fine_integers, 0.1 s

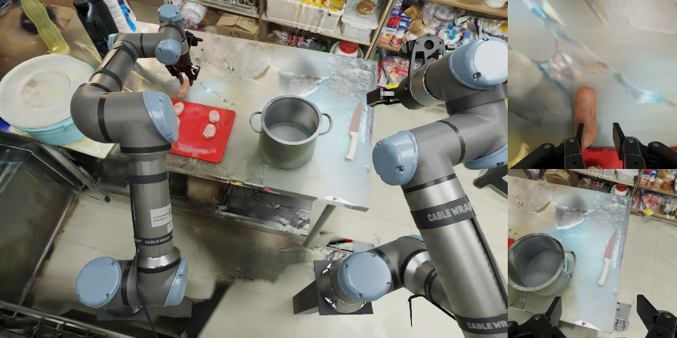R 374 -391 428, 48 -1 -88, 0 -100 1, 88. L 796 207 60, -1 0 -100, -26 -97 0, 38. Camera -116 -42 1022, 46 -2 -89, -2 -100 1
37420,-39142,42810,30355,-50,7827,8759,79615,20680,5953,31135,-4096,-98,3768

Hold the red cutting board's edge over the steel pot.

37421,-39143,42810,30354,-50,7827,8760,78262,18805,6241,31109,-4094,-1,1863
